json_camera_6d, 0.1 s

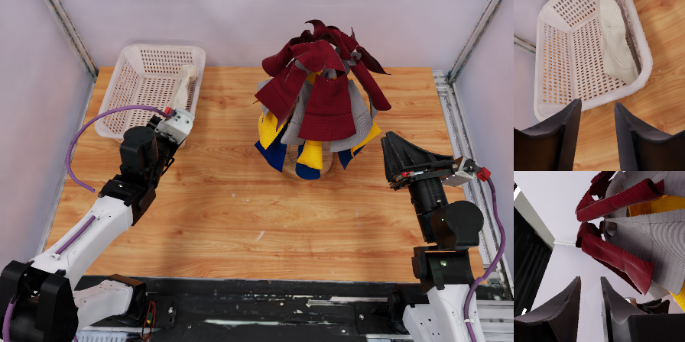R 253 -58 732, -19 -95 25, -12 28 95, 19. L -232 -91 936, 7 -68 73, 82 46 35, 33. Camera 962, -2 -50 -87
{"right": {"position": [0.253, -0.058, 0.732], "rotation": [0.974, -0.156, 0.166, -0.118, 0.278, 0.953], "gripper": 0.019}, "left": {"position": [-0.232, -0.091, 0.936], "rotation": [0.574, -0.572, -0.586, 0.816, 0.458, 0.352], "gripper": 0.033}}

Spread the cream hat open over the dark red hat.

{"right": {"position": [0.253, -0.058, 0.732], "rotation": [0.974, -0.156, 0.166, -0.118, 0.277, 0.953], "gripper": 0.020}, "left": {"position": [-0.231, -0.105, 0.930], "rotation": [0.577, -0.556, -0.599, 0.815, 0.447, 0.369], "gripper": 0.034}}
